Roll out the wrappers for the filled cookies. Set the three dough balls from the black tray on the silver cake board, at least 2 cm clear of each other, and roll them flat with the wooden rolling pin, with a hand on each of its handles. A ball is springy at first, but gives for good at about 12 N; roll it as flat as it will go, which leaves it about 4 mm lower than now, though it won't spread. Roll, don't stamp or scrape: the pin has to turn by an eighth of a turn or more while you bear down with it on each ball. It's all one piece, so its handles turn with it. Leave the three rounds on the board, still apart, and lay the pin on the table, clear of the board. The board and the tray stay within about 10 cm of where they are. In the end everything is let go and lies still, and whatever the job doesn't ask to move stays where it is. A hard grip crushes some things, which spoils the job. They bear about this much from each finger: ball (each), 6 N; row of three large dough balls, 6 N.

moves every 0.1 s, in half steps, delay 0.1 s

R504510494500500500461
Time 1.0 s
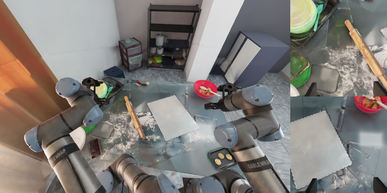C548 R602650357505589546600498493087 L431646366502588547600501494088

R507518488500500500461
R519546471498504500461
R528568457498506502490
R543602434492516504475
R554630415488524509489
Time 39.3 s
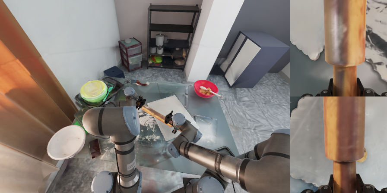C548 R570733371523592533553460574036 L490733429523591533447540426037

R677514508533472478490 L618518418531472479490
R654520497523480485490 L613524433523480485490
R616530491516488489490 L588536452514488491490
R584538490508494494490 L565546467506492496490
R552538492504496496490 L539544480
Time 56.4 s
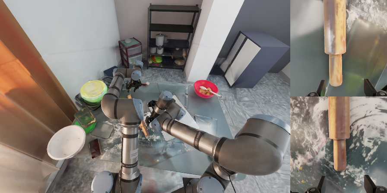C548 R510716368472595488588531536064 L465716460472595488412469464064

done
